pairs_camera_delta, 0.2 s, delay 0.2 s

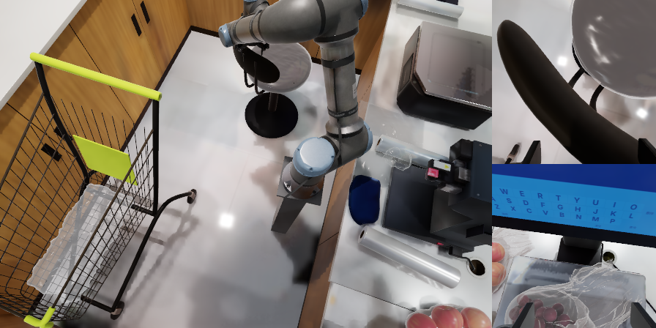R 413 615 428, 47 44 76, -22 90 -39, 87. L 26 -500 1378, 0 39 92, 100 -3 2, 88. Camera 1048, 0 -40 -92

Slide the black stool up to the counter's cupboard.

R: grip=+1 | L: position x=+1 y=-1 z=+1 rotation rx=-0.4 ry=-0.1 rz=-0.1 grip=-1
